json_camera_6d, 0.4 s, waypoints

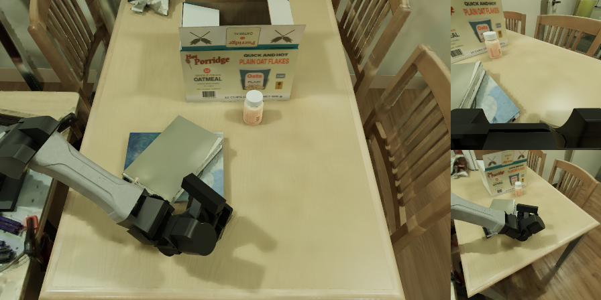R -12 143 892, 60 -35 72, 75 56 -36, 50. Camera 825, 0 -57 -82
{"arm": {"position": [-0.012, 0.143, 0.892], "rotation": [0.271, -0.755, -0.596, 0.749, 0.555, -0.362], "gripper": 0.050}}

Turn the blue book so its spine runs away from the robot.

{"arm": {"position": [-0.013, 0.146, 0.889], "rotation": [0.277, -0.753, -0.597, 0.742, 0.563, -0.365], "gripper": 0.052}}
